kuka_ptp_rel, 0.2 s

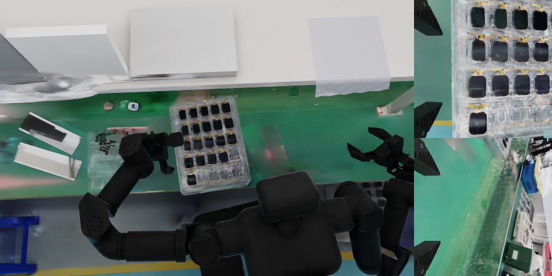R joints 42 -8 -61 -139 -14 40 68, 272 -451 139, 75 31 -58, 38 -93 -1, 108. L joints 68 101 54 -120 21 30 -61, 366 294 86, 0 -23 -97, -100 8 -2, 108. Camera 20 222 1492, 27 -6 -96, -22 -98 0

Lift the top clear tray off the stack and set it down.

L: PTP_REL {A1 0.75, A2 1.62, A3 0.19, A4 0.50, A5 0.37, A6 -0.54, A7 0.12}
